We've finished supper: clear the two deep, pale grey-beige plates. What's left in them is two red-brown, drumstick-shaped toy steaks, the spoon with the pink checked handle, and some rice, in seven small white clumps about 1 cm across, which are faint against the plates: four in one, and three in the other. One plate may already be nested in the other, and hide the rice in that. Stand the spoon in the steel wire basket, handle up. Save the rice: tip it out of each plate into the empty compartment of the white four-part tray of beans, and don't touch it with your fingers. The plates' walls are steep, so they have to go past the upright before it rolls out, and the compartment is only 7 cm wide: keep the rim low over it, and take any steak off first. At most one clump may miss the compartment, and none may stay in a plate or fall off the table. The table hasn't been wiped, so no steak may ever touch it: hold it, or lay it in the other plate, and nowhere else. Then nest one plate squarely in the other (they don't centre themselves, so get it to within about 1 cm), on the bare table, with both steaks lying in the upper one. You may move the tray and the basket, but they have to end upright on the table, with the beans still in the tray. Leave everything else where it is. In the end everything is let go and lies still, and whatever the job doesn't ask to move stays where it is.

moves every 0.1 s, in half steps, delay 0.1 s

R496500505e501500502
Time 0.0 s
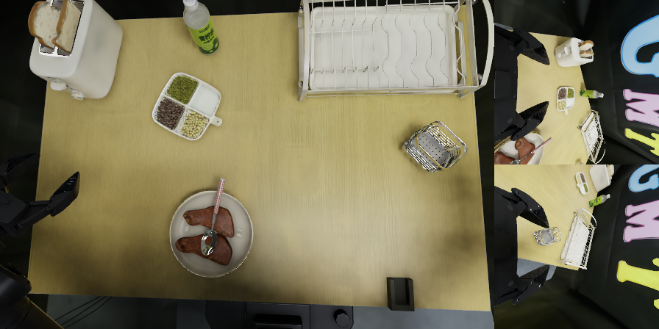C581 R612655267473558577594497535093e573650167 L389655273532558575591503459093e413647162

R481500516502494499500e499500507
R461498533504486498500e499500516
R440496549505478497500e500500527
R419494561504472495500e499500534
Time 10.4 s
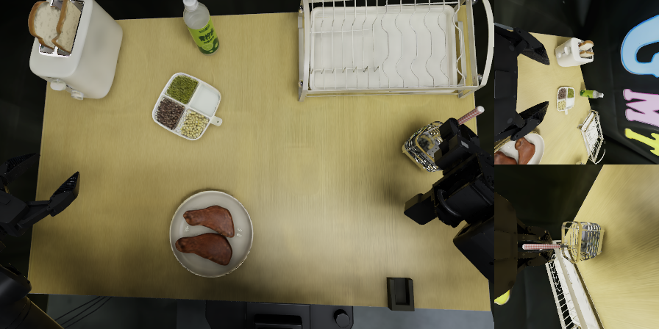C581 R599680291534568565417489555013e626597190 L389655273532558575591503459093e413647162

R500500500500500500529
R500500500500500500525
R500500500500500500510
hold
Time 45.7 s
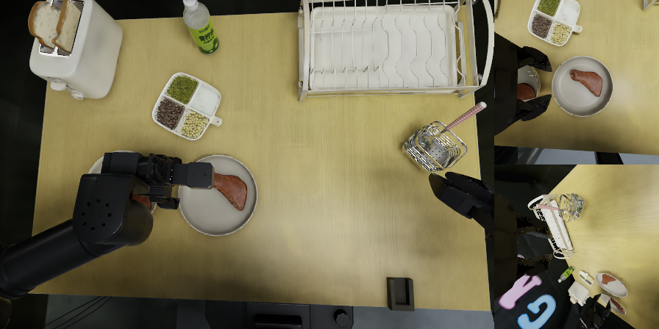C581 R571648260457564564413451492041e625557153 L433693257503600491503491400063e381611205

L372490482494456501506
L368494480494456501506
L367496480492454502500
L373512480493456504500
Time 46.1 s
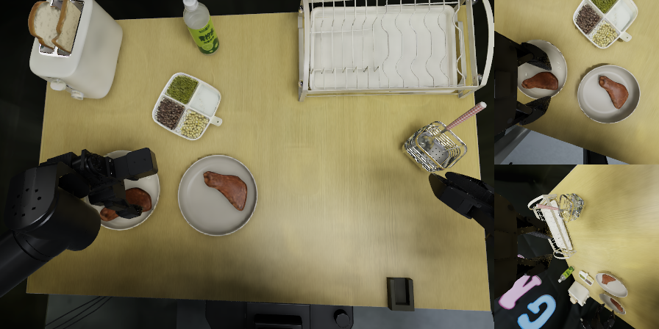C581 R571648260457564564413451492041e625557153 L408692252507599486533485407070e372602194

L378526477495458503500
L427518484496476502500
L469502496499492503500
hold
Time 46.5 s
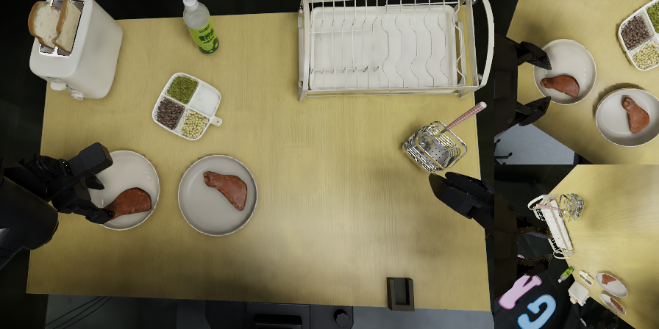C581 R571648260457564564413451492041e625557153 L393695250508599485550483415071e369597190

hold
hold
hold
L481518485500508500485
L462538470500514500485
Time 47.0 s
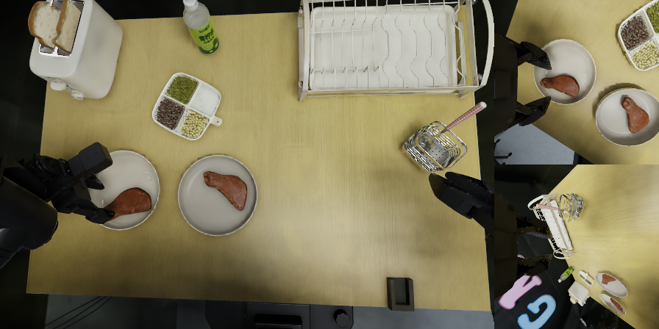C581 R571648260457564564413451492041e625557153 L392697249509599486547484413069e369597189

L468548469498508501488
L487550480496502502495
L503542487
L506534490
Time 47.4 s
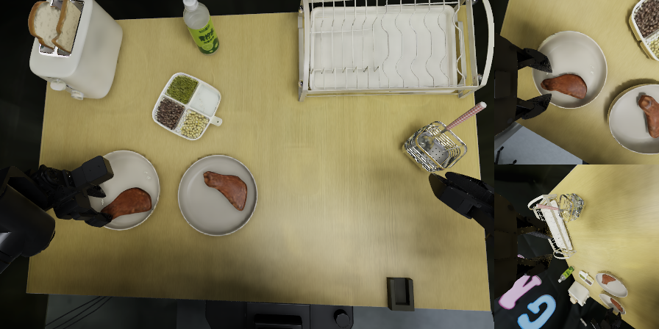C581 R571648260457564564413451492041e625557153 L388706245507599485544483412057e369597188

L504528494
L504528494
L504522494500500500491
L501514497500500500491
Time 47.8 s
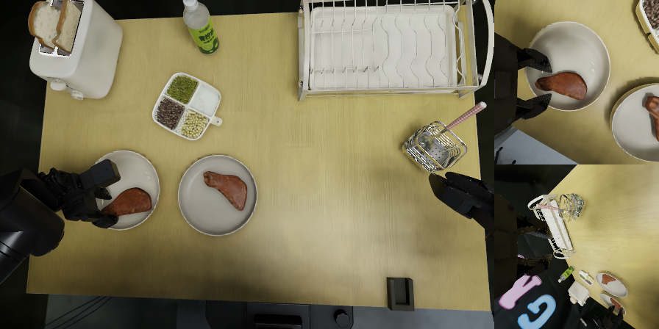C581 R571648260457564564413451492041e625557153 L389710244507599485544483412055e370600188

L501506497499500498460
L501504497499500498460
L501502497500498500460
L499502498498498501468
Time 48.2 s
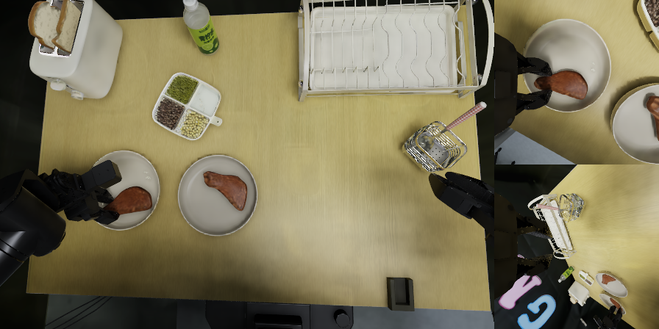C581 R571648260457564564413451492041e625557153 L389711245508599485545483412033e370600188

L499502498498500501468
L501502497500500500468
L501480497
L499460498
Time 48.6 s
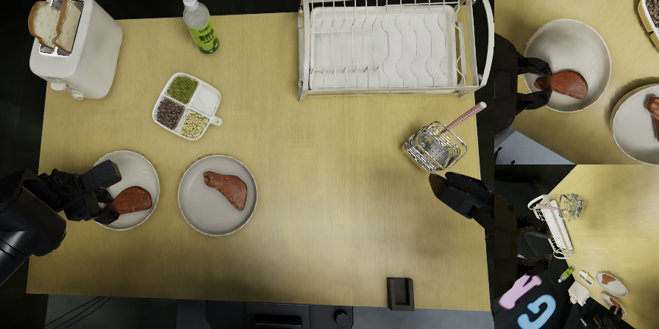C581 R571648260457564564413451492041e625557153 L389710244508598484545482412033e369599188

L497446504
L498444505
L498464505
L498486505
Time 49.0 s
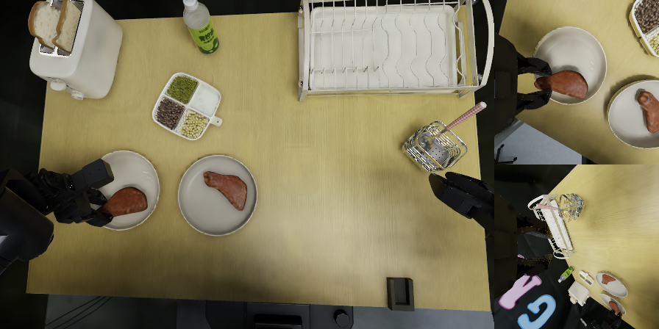C581 R571648260457564564413451492041e625557153 L389701244508599485544483412032e368594187

hold
hold
L545476504500522500490
L587456507500542500490
L621466512501550497490
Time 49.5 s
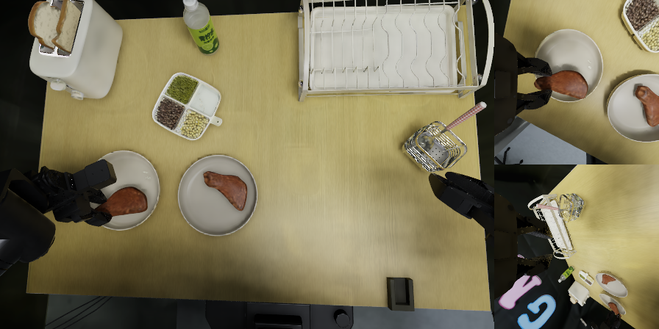C581 R571648260457564564413451492041e625557153 L396696245504599484531483407032e369596189

L622482510501550497490
L633492506498550496490
L637496509499552498490
L644504510500554496490
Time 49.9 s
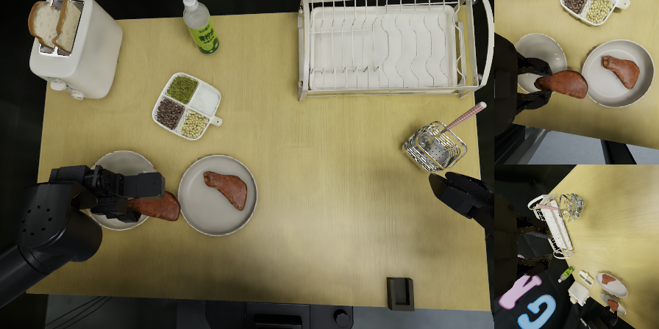C581 R571648260457564564413451492041e625557153 L420694247498599483496483402032e375606196

L641510509498554496490
L618524507499546498490
L598538506500538500490
L550556501498520501490
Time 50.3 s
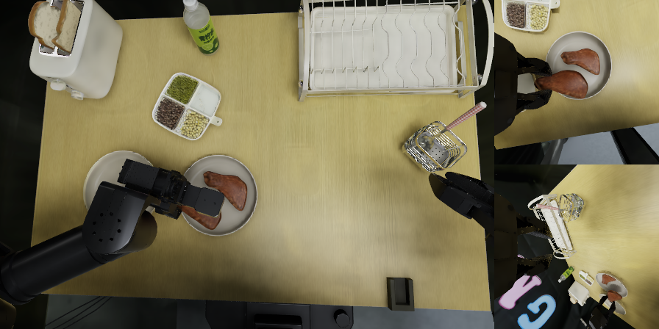C581 R571648260457564564413451492041e625557153 L444698249493599485464483408032e385617206

L518566500e522514516
L497554499e509504509
L497536499
L501516502
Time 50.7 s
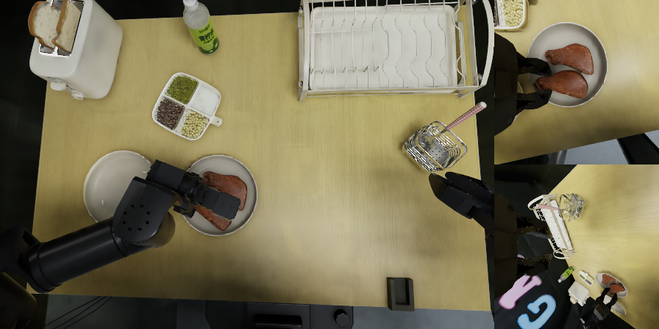C581 R571648260457564564413451492041e625557153 L446709249493598484461483409032e389620209

L502506499
L503500501500500500525
L502500499500500500525
L502500499500500500522
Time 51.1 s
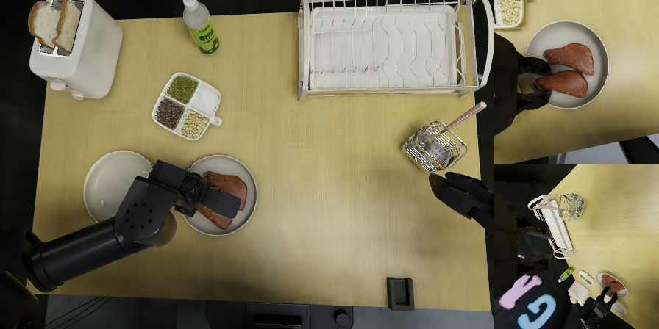C581 R571648260457564564413451492041e625557153 L446710249493598484461482409046e389621209

L502500499500500500510
hold
hold
hold
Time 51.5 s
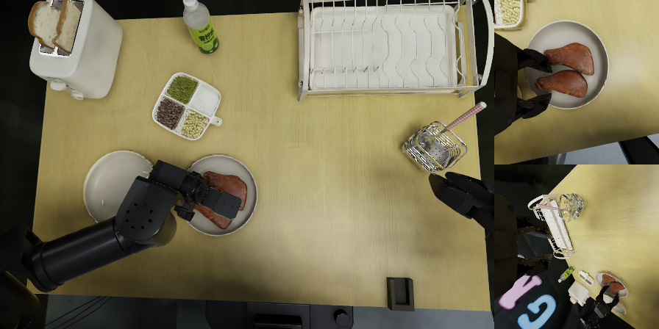C581 R571648260457564564413451492041e625557153 L447710248493598484461483409056e389620209

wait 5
L503472505
L503444510
L499434521503512501500
L493438522503524501500
L482460518501536502494
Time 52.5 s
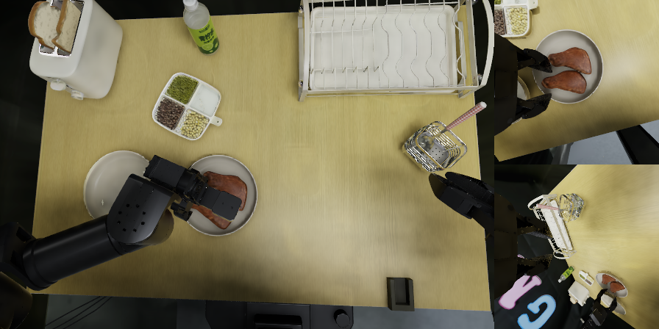C581 R571648260457564564413451492041e625557153 L447699250491598484453482414056e387616211

L471478515500546504494e479452515
L462488513498548505488e480450513
L459488516498548505491
L456490516498546505487
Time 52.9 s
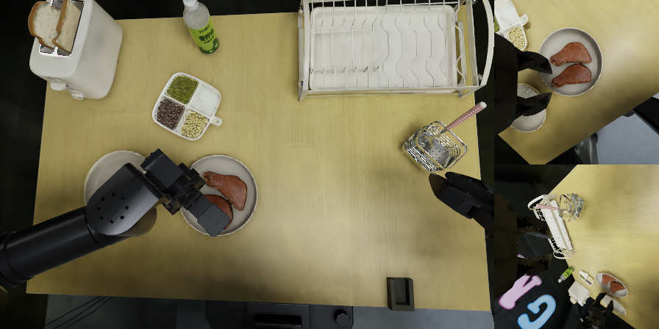C581 R571648260457564564413451492041e625557153 L442695252484598487426479436046e384609213

L458492515500544504491
L458492515500544504488
L458492515498546505492
L457494517498546505492
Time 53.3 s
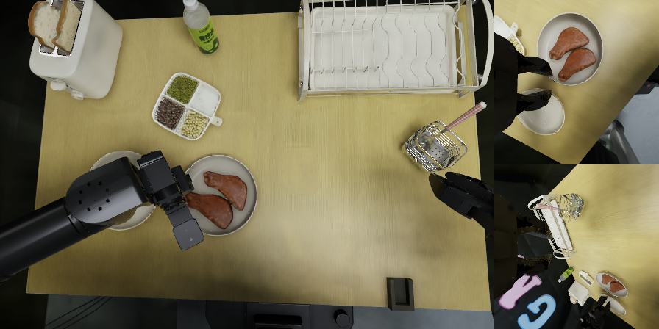C581 R571648260457564564413451492041e625557153 L434694254477597493409476466033e381604213

L457496517497546504495
L455500514497546504500e493472504
L454504515500546504500e493474504
L469502509500526504500
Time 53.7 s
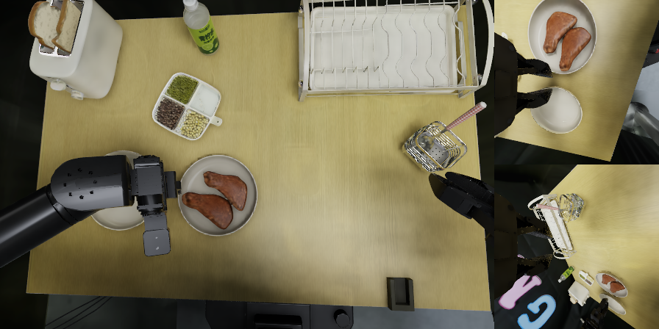C581 R571648260457564564413451492041e625557153 L426694256473596500404473500029e380600214

L487498505
hold
hold
hold
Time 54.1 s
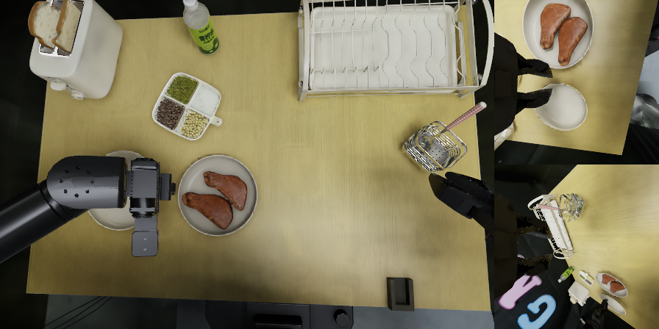C581 R571648260457564564413451492041e625557153 L424694257472596501404472502029e379599212

L495516494515504499500
L489532488533508499500
L486546478521506498500
L487554484506504499500
L487544500
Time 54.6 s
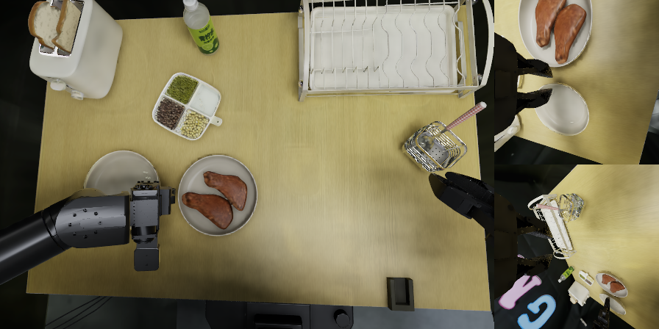C581 R571648260457564564413451492041e625557153 L422702257473595518404472502029e376600207

L490536498
L493530504
L493530504
L496518502
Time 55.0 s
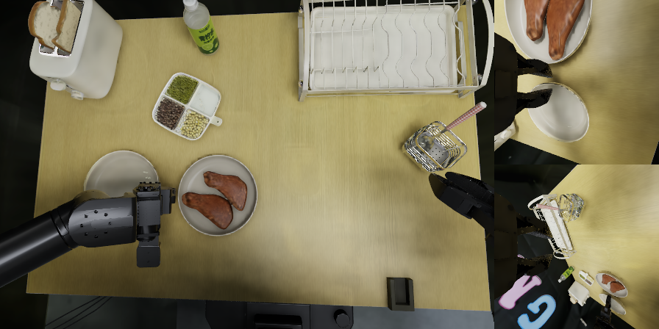C581 R571648260457564564413451492041e625557153 L420708257473595518404472502029e377601207

L499506498
L500500500499500498472
L500502500499500498472
L498500501502500499480
